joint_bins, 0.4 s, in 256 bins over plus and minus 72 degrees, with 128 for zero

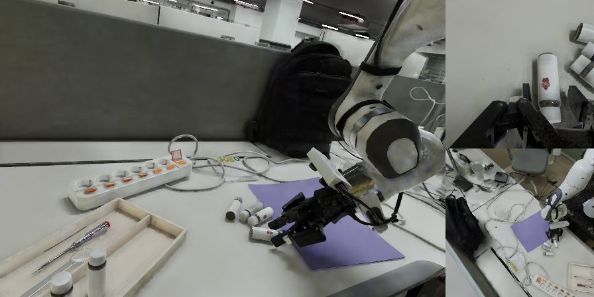R joints -30 30 6 -143 87 138 9, 400 -41 19, 34 61 -71, 87 -49 0, 47. Camera 75 327 366, 80 -49 -36, -45 -87 18

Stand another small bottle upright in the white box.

128 128 128 128 128 127 128 7
